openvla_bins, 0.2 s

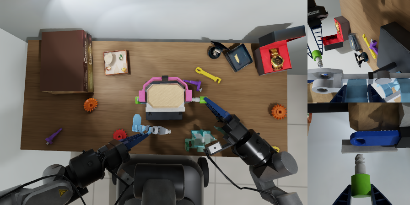R 164 -5 655, -69 -72 7, -4 -6 -100, 20. L -35 106 682, 83 -39 40, -42 4 91, 22. Camera 858, -4 -6 -100

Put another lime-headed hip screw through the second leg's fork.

128 128 128 128 128 128 19 148 124 127 112 150 117 18
